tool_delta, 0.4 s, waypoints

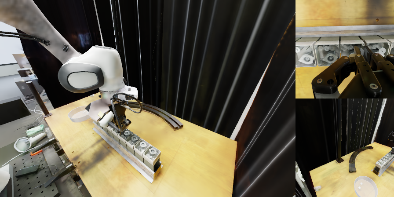R -132 365 359, -1 100 0, -78 0 63, 13. Camera 501, -1 48 87, 100 2 0

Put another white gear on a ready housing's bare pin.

R494499503500500500487
